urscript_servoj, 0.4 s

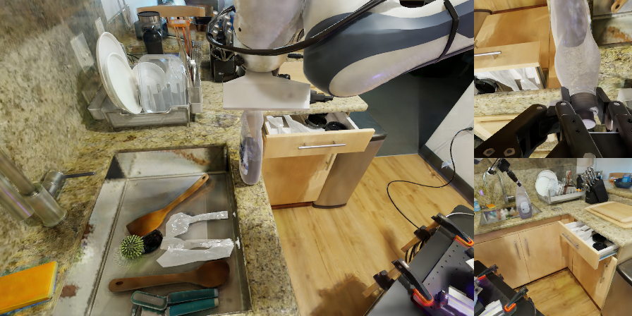R joints 24 17 13 -97 -40 118 90, 622 299 412, 42 -33 -85, 61 79 0, 30. Camera 262 617 680, 58 -44 -68, -59 -81 2
servoj([0.4162, 0.3054, 0.2207, -1.6984, -0.6947, 2.0608, 1.5792])
rq_move(169)

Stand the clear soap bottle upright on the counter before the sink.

servoj([0.4168, 0.3129, 0.2196, -1.6876, -0.6938, 2.0581, 1.5770])
rq_move(254)
